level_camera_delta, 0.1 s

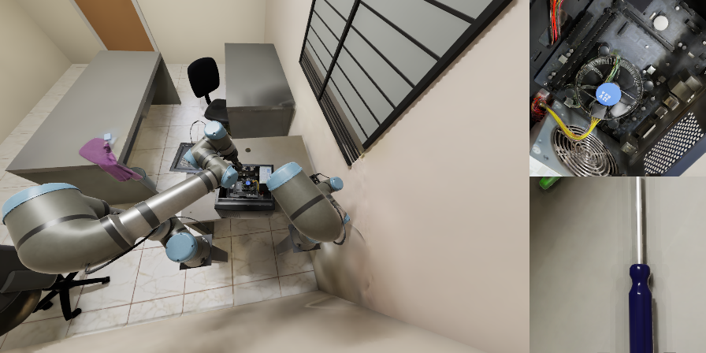R 316 975 431, -33 92 23, 83 16 54, 27. L -110 739 494, 16 98 14, -64 0 77, 12. Camera 1075, 5 87 50, 100 -6 0

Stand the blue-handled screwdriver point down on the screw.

R498512501500500500499 L500500500500500500500
